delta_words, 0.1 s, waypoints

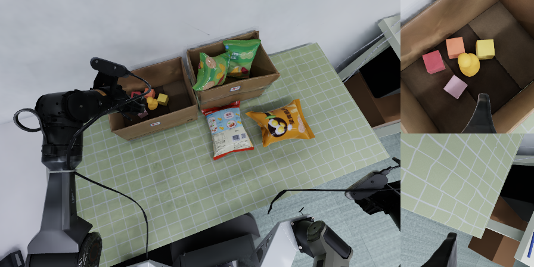R 468 508 24, 36 72 60, 43 -70 58, 100. L -195 500 242, 20 85 50, 94 -1 -35, 57. Camera 763, 0 97 26, 100 0 0

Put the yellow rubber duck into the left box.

R up 1 ccw 1 open 1 L left 1 up 3 tipaway 0 open 1
